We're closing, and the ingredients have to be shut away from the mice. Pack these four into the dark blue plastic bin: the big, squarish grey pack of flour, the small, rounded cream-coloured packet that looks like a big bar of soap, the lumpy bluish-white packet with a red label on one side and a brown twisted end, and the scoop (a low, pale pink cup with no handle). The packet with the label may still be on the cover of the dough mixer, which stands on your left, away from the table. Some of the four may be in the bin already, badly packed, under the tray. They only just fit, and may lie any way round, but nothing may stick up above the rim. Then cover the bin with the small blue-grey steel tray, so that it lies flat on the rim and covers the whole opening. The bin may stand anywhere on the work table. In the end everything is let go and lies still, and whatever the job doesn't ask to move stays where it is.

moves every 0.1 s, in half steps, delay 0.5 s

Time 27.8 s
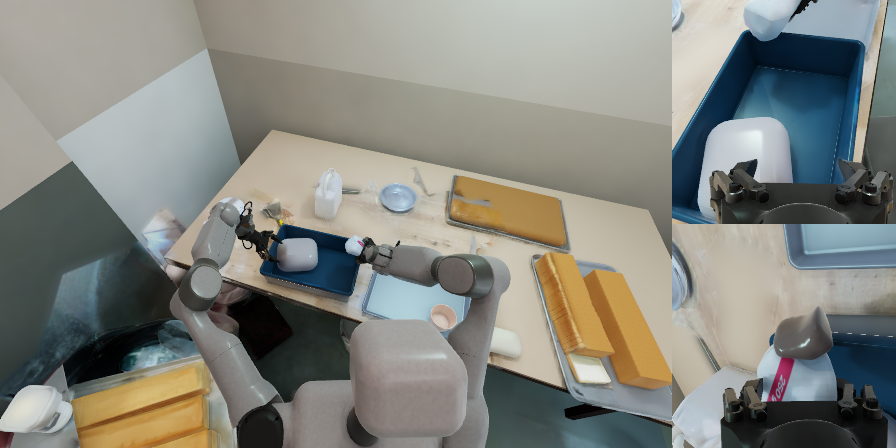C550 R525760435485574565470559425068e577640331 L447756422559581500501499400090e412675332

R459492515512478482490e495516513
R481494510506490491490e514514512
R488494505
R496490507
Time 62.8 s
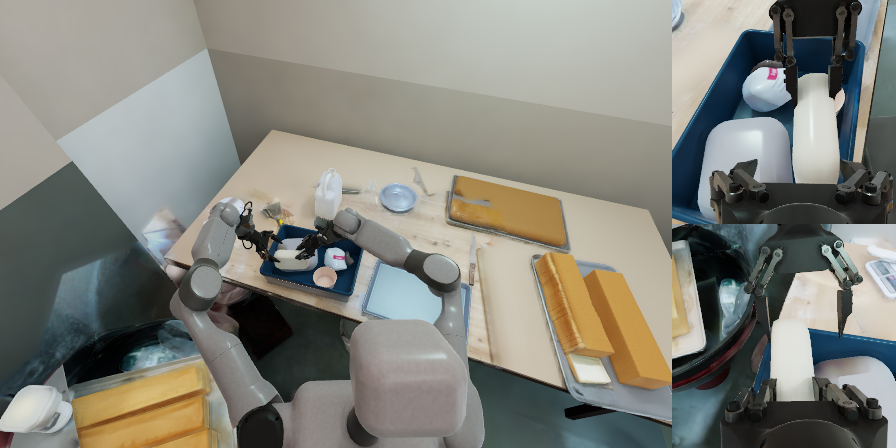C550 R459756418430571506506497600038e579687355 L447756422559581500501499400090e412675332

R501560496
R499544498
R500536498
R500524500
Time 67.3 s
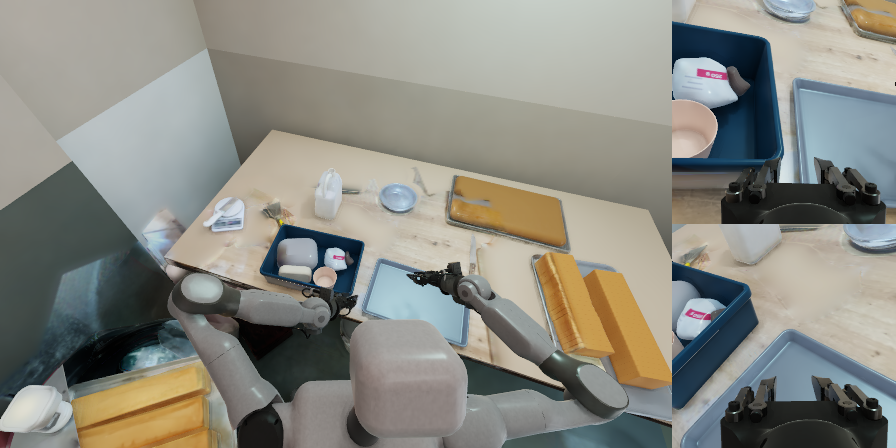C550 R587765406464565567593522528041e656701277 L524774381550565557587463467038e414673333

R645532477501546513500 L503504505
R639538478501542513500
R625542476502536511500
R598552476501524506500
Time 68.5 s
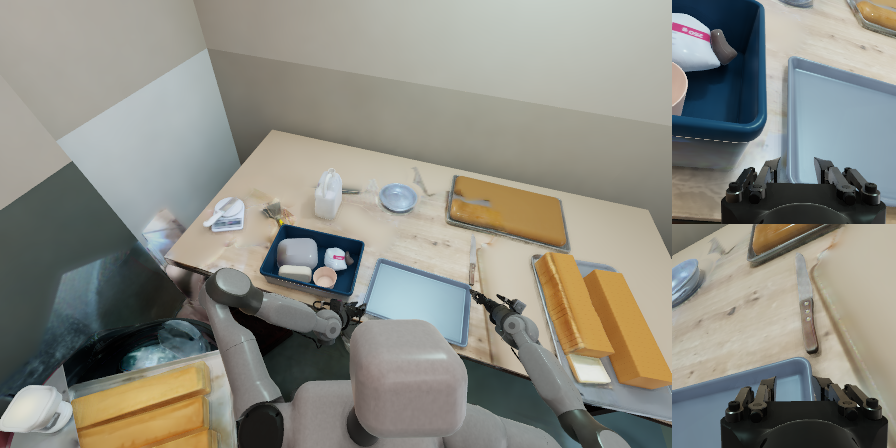C550 R653785396502561579586539467041e654712249 L531788381550565557586461468038e423684342

R500546510 L506546501500498500500
R498556510 L505556503
R499548514 L506548510
R498534518 L507534514
R498526518 L507526514
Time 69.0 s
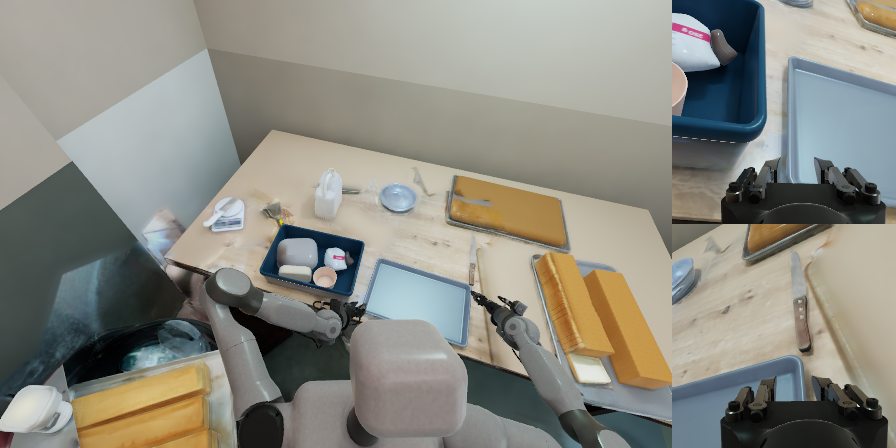C550 R653786396503561579586539467041e654711250 L531788382550564558586461468038e423685343

R496514516 L507516512
R497510512 L504510509
R499504506500498500460 L501504504500500500462e496512499
R500502500500498500460 L500502502500500502462e494510499
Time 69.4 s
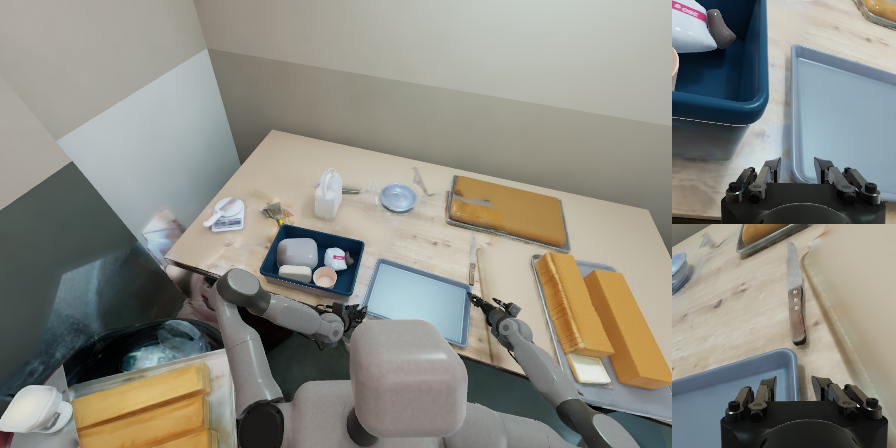C550 R653795399503561579586539467041e656709256 L533797383550564558587461469038e427691345

R502500499500500500471 L496502501498498501474
R500500500500500500489 L500500502500498500489
R500500500500500500489 L498500501500500500489
R500498500500500500489 L498500501500500500489
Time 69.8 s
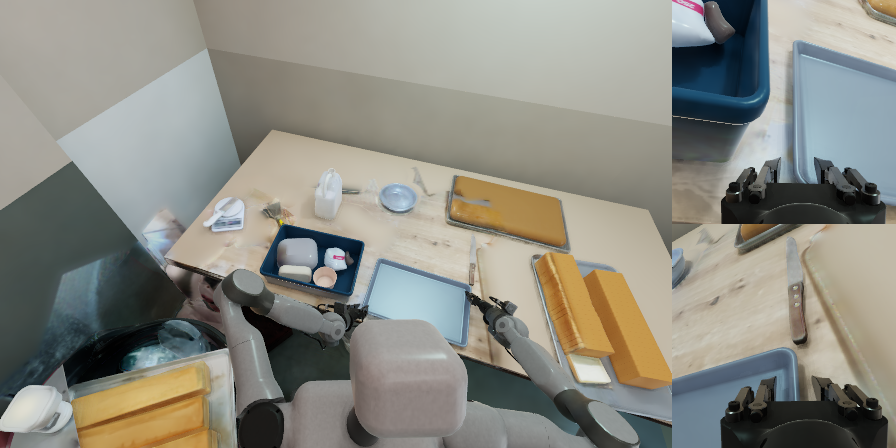C550 R653798402503561579586539467035e656707261 L535800385550564558587461469033e429693346

hold
hold
hold
hold
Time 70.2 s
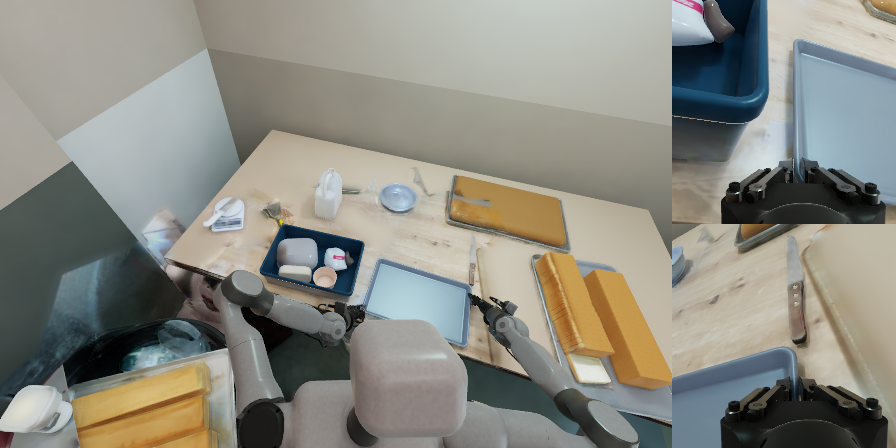C550 R653798402502561579586539467012e656707261 L535800385549565558587461469012e429695346

R500472500 L498472501
R500444500 L500444502
R502408507 L503412505
R504394509 L503396505
R502384509 L503388505
R502382509 L503386505
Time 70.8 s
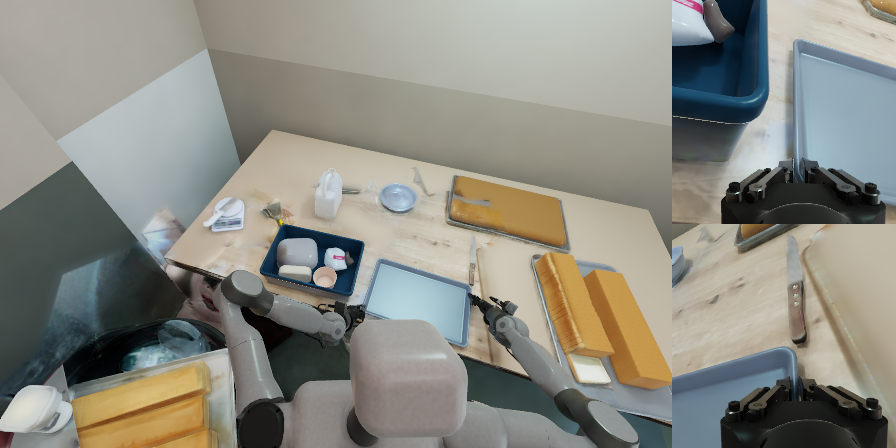C550 R653798401502563578586538467012e656708259 L534799384549566557587461469012e428692346

R483396519 L483400510
R462410528 L465416518e441468453
R427440540 L429448528500498498490e424486441
R403458553504498499490 L407466535500496498490
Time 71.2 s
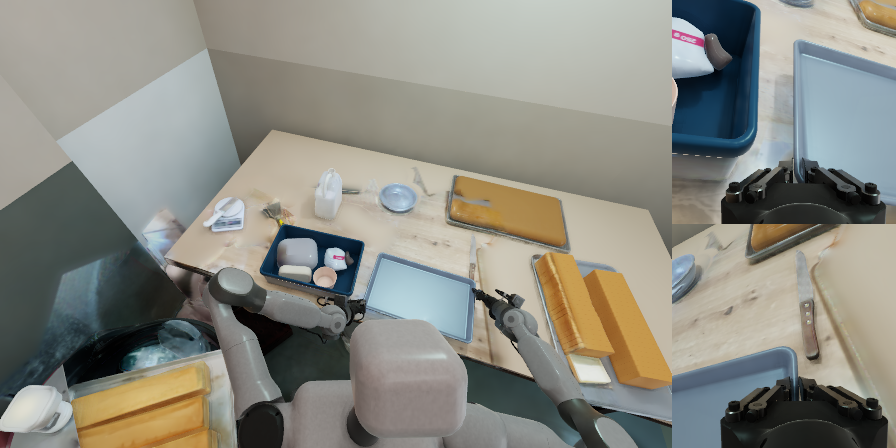C550 R652780401502563578587538467012e655710254 L534781384549566557587462470012e422683341

R381478558502494499490 L385486540
R377488559 L379494543502496500490
R371492558500494498490 L374498546
R371496558 L374500546500494502490
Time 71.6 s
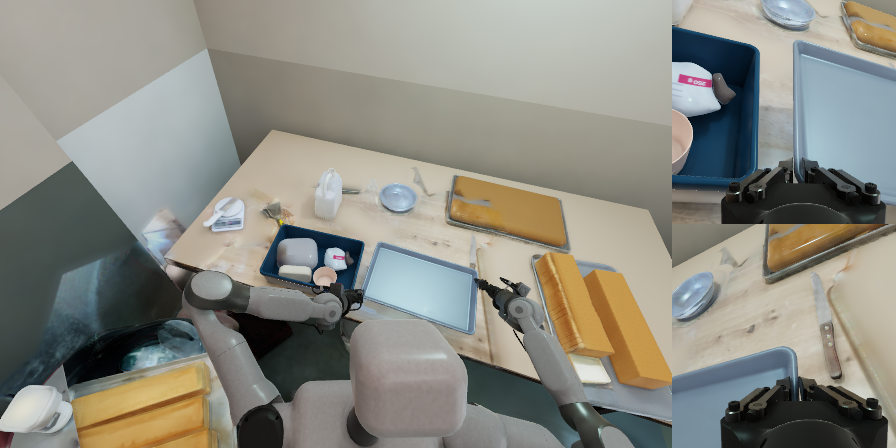C550 R647766403502562578586539467012e655711254 L528766387550565557587461469012e414676334

R369498557 L372500545500494502490
R368498555500494498490 L370500545
R366498552500494498490 L370500543500494500490
R368500553 L370498543502494500490
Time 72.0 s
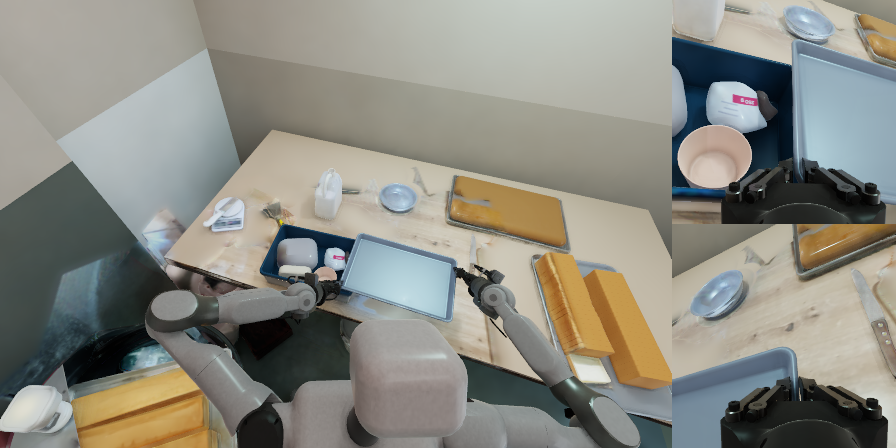C550 R622762415501561579586540469012e656703272 L503763395549565558587461470012e396677317

R366498554500494498490e446476625 L368496543502494500490
R364498552500494498490e438484621 L368496543
R365500550 L367496542
R363500547500496498490 L365496540502494500490
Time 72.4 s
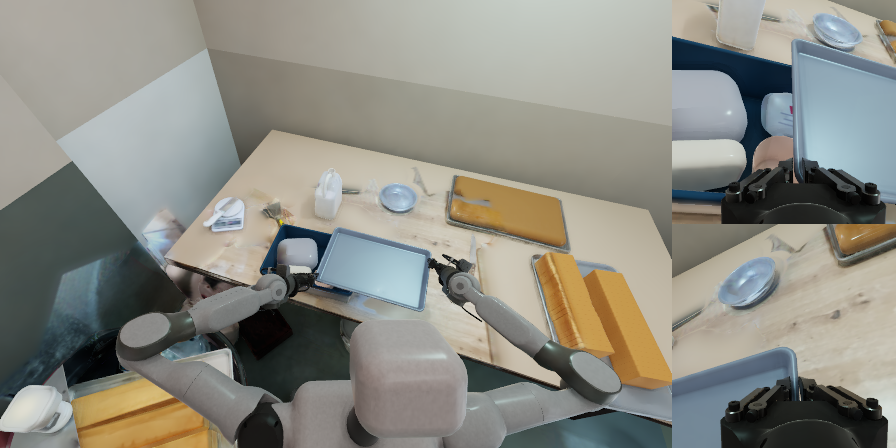C550 R596762425499561579587540470012e652695294 L478764403548566559588461472012e386680302

R368500546 L370498537502492500490
R374502544500496498490 L376500536502494500490
R388508537 L390504531
R400512532e430520561 L403508528
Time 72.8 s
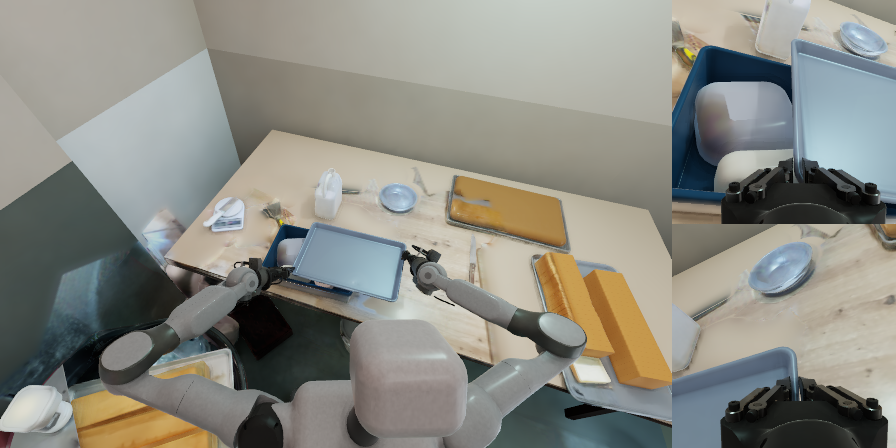C550 R574762433498561579587540472012e643690314 L457764409547565559588461473012e382684293

R429512520500498500490e451522542 L429508520500496500490
R453510516 L453504516
R479504509 L479500509e504486507
R492500506 L492498506e505486505
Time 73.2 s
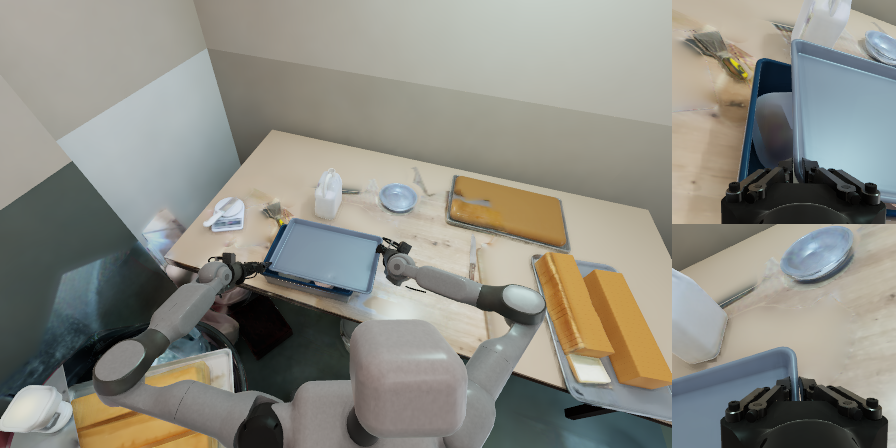C550 R550762441496561579588539474012e628688333 L433764415546565561589461475012e380686289

R499496504 L499494504
R501496504 L499494504
R501496504 L501494504
R501496504 L501494504
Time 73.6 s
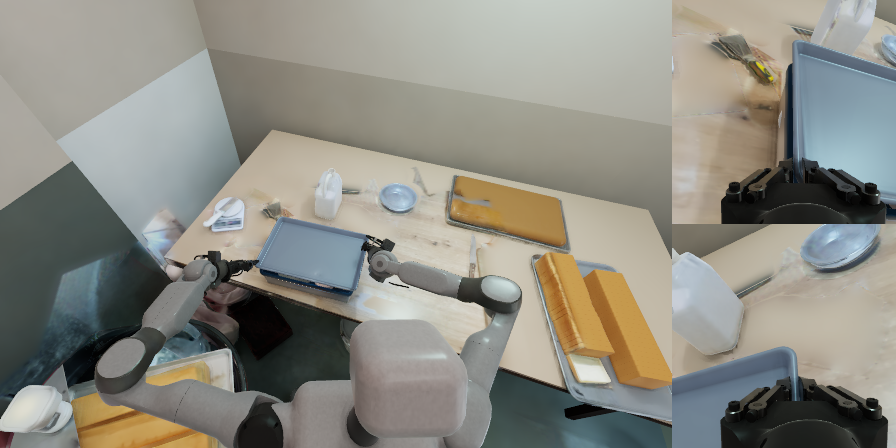C550 R537764445495561579589539475012e619691341 L420767418545565561589460477012e380686289

R501496502 L501494504
L501496502
hold
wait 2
R500516500 L500516500
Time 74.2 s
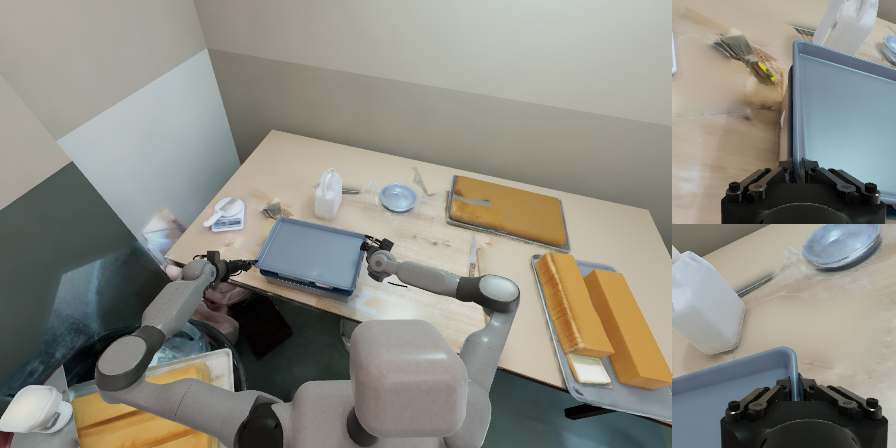C550 R537764445495561579589539475012e618691341 L420766418545565561589461477012e380685290

R500534498 L499532498
R499542496 L499540496
R499538496 L499536496
R499524498 L499524498
R499516498 L497516495
R498508500500498500527 L499508498500500500527
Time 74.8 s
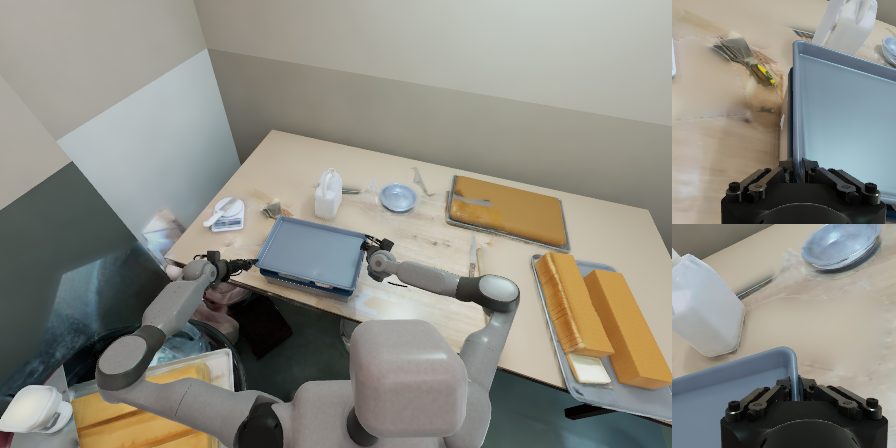C550 R537765446496561579588540474012e618691341 L420767419545564562589461476012e380685290

R498506500500498500527 L499506498500500500527e503492505
R499506498498498500523 L499508496498500501523e503492505
R499506496498498500507 L499510494498500501507
R500506498 L499510494
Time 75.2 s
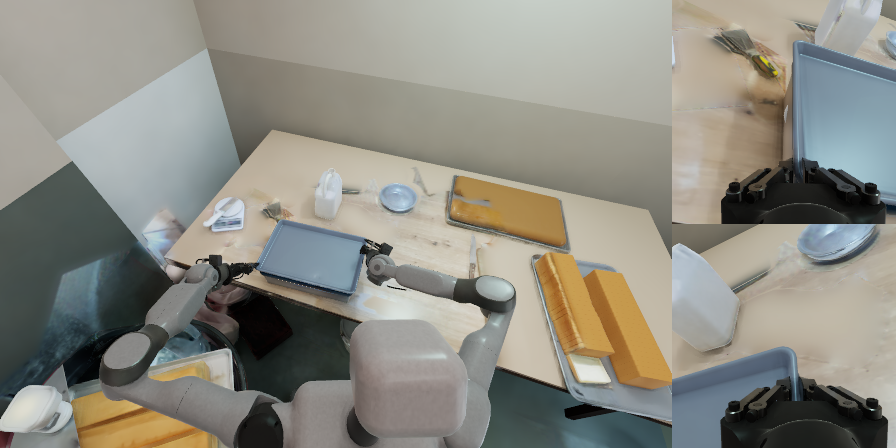C550 R537771445496561579588540474012e617694342 L420772418545565562589461477012e381686292

R500506498 L499508494
R501506496 L501504496
R500504498
hold
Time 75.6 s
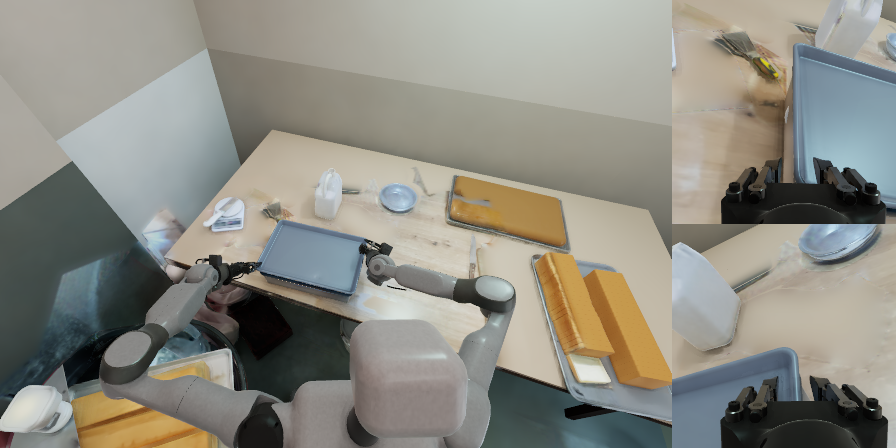C550 R537771445495561579588540475037e617694342 L420772419544564562589461476037e381685292

hold
hold
hold
R502486482 L491486487
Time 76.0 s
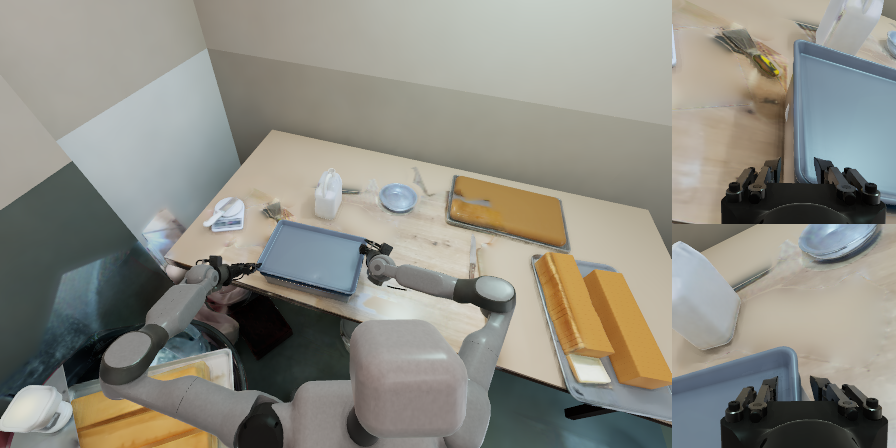C550 R537771445495561579588540475037e618694342 L420773418544565562589461477038e381685291

R504472466 L482472473
R503448460 L477452468
R505434462 L481440467
R504418466 L485424470
R504412466 L487418470
R502428476 L490432481e496500464
R501446486e513498489 L492450490e498490481
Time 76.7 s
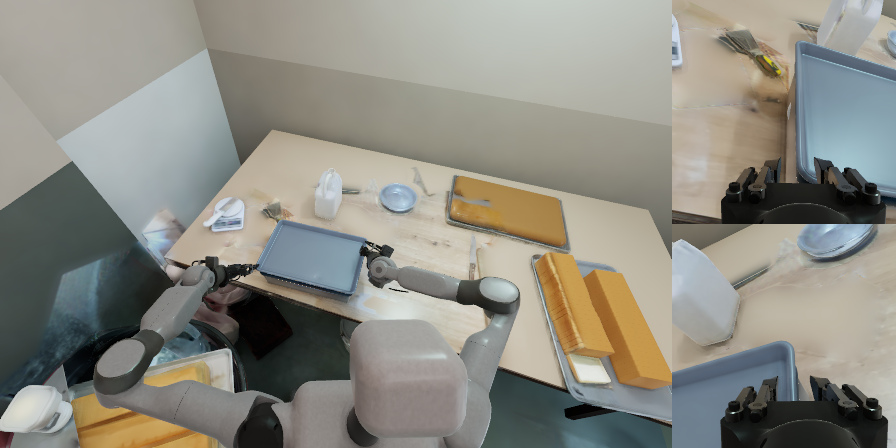C550 R537769440495562578589539475037e620692340 L417770415544565562590462477038e379686287

R502474492e507508496 L498480493
R499488498 L500492498
hold
hold
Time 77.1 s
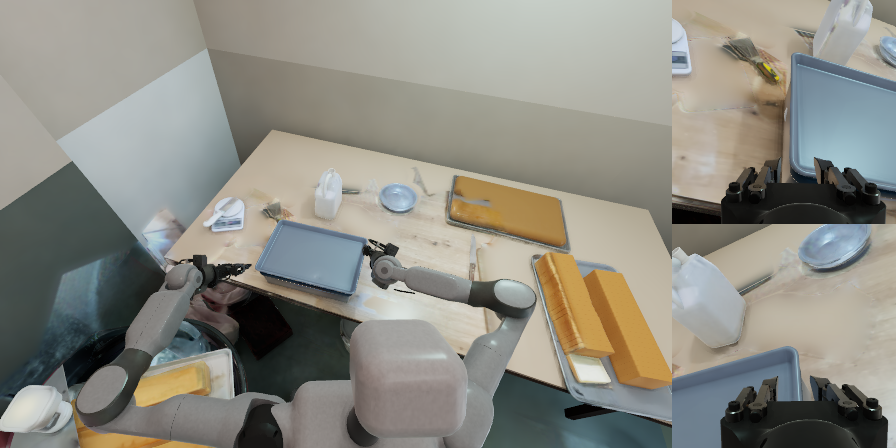C550 R538753433495562579588539475037e624687336 L413754408544565562589461477038e377689275

hold
hold
hold
hold
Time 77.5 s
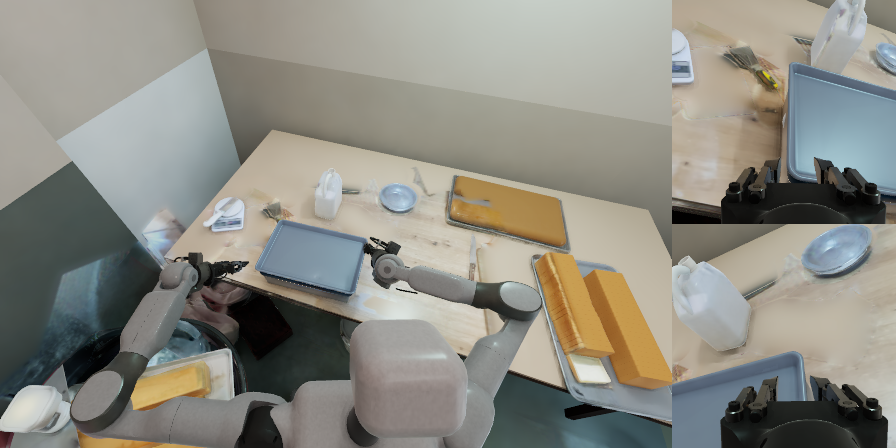C550 R538751431495562579588539475037e626687334 L412752407544565562589462477038e377688273

hold
hold
hold
hold
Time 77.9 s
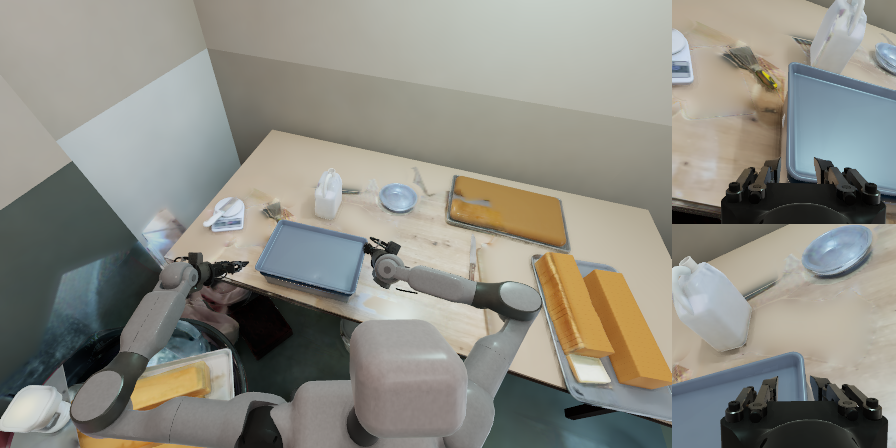C550 R538750432495562579588539475037e626687334 L413752407544565562589462477038e377688273

hold
hold
hold
hold
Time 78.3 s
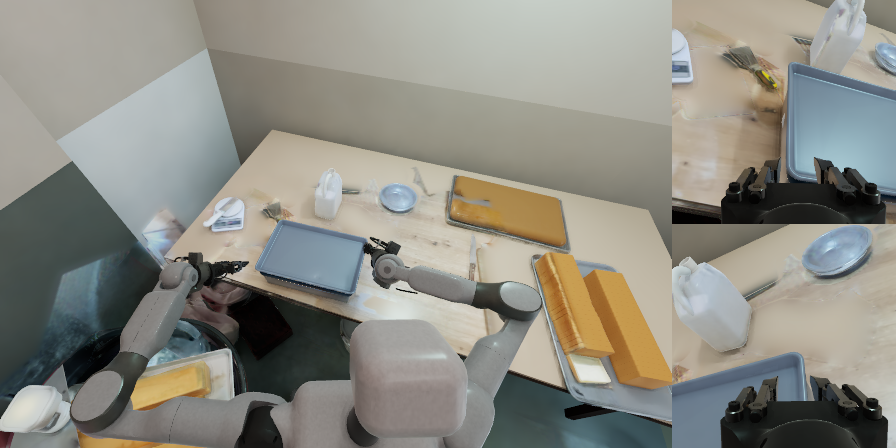C550 R538750432495561579588539475037e626687334 L413752407544565562589461477038e377688273

hold
hold
hold
hold
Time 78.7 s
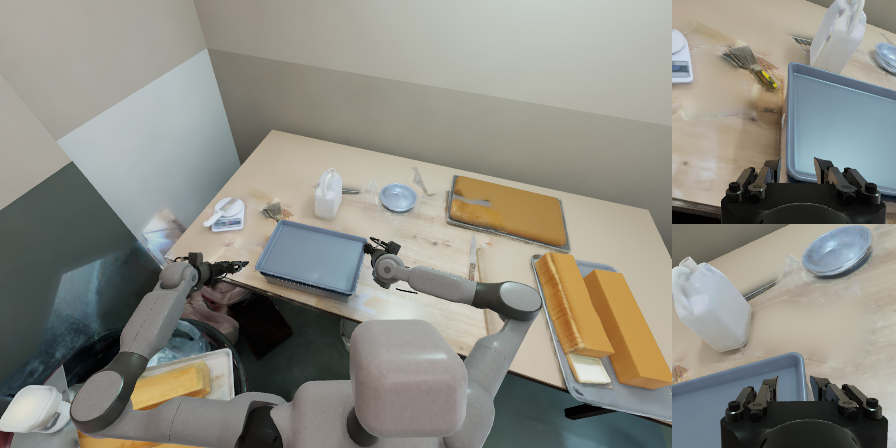C550 R538750432495561579588539475037e626687334 L413752407544565562589461477038e377688273

done
